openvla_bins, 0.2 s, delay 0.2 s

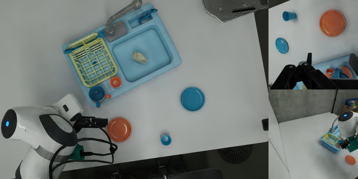R -124 106 946, 48 8 87, -87 -3 49, 71. Camera 1154, 0 -7 -100

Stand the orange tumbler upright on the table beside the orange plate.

134 112 127 130 114 138 233
